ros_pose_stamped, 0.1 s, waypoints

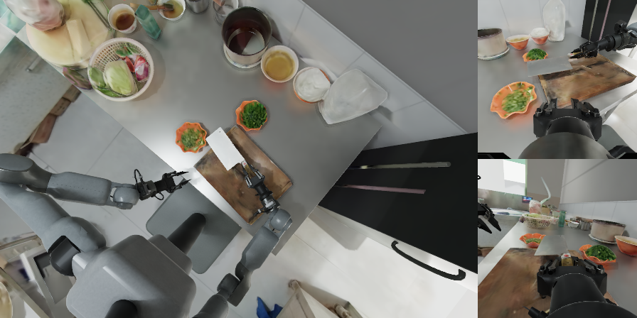R 517 5 92, 28 93 -25, 96 -25 16, 26. L 301 174 108, 70 -38 -61, -48 -88 0, 37. Camera 472 6 1230, 4 3 -100, 64 -77 0
right_pose: {position: {x: 0.5166, y: 0.0055, z: 0.0923}, orientation: {x: -0.596, y: -0.520, z: -0.520, w: 0.323}}
right_gripper: {position: 0.0264}
left_pose: {position: {x: 0.3012, y: 0.1736, z: 0.1085}, orientation: {x: 0.870, y: -0.221, z: 0.428, w: 0.108}}
left_gripper: {position: 0.0370}

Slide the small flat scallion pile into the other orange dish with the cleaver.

right_pose: {position: {x: 0.5103, y: -0.0041, z: 0.0860}, orientation: {x: -0.590, y: -0.527, z: -0.523, w: 0.316}}
right_gripper: {position: 0.0000}
left_pose: {position: {x: 0.3013, y: 0.1735, z: 0.1084}, orientation: {x: 0.871, y: -0.219, z: 0.427, w: 0.108}}
left_gripper: {position: 0.0381}
